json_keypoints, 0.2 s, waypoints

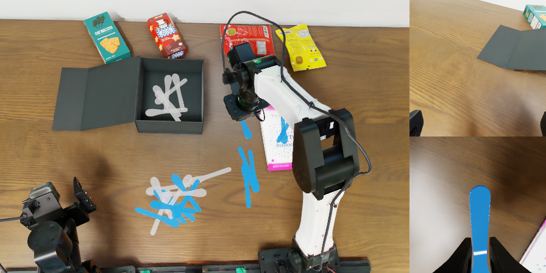R 398 -158 50, 4 0 -100, 29 -96 1, 14. L 211 304 135, 89 25 -39, 30 -95 8, 90. Camera 31 45 924, 33 -10 -94, -11 -99 7
{"right": {"points": [393.5, -157.9, 170.1, 393.1, -141.1, 50.1, 402.9, -174.0, 50.3]}, "left": {"points": [104.9, 274.1, 182.1, 227.7, 251.7, 139.4, 194.7, 355.9, 130.7]}}

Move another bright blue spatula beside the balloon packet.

{"right": {"points": [389.1, -161.2, 145.4, 380.0, -138.8, 25.4, 392.6, -185.4, 25.5]}, "left": {"points": [104.9, 274.1, 182.1, 227.7, 251.7, 139.5, 194.8, 355.9, 130.8]}}
